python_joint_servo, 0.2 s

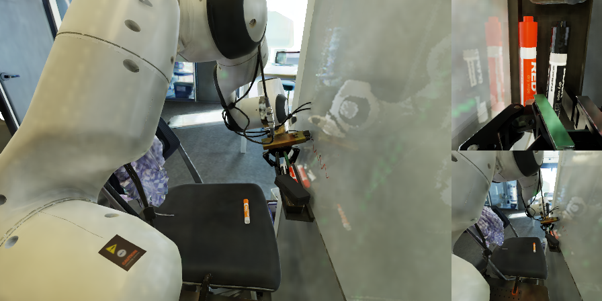R joints -14 35 -9 -99 -15 140 -13, 630 -295 133, 1 -26 -96, -5 96 -26, 23. Camera -119 -180 583, 88 13 -45, 15 -99 1
arm.servo_j([-0.242, 0.616, -0.154, -1.734, -0.261, 2.444, -0.232])
arm.gripper.move(0.023)

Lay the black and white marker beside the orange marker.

arm.servo_j([-0.243, 0.611, -0.153, -1.736, -0.258, 2.441, -0.235])
